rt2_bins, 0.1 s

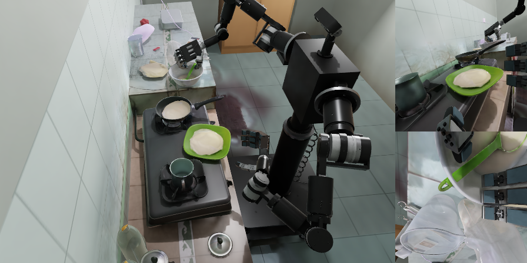R 475 -604 289, -24 -51 -83, -91 42 0, 47, tips -112 -61 134, -112 -117 135, -87 -133 131, -65 -154 128. L 305 179 270, 92 -30 -27, -21 -93 30, 114, tips -110 42 144, -162 175 129, -134 194 130, -107 213 121. Camera 599 1029 1310, -7 -70 -71, -99 10 0

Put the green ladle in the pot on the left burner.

0 128 128 127 127 127 130 168 128 126 127 132 133 126 131 132 126 132 134 126 128 128 128 128 128 128 0 128 128 128 128 128 128 128 128 128 128 128 128
